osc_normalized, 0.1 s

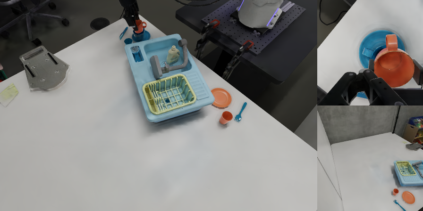R 383 -388 83, -15 19 -97, 77 64 0, 58. Camera 818 228 657, -32 -33 -89, -73 68 1

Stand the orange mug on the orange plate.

[0.012, -0.010, 0.019, -0.007, -0.007, -0.001, 0.13]
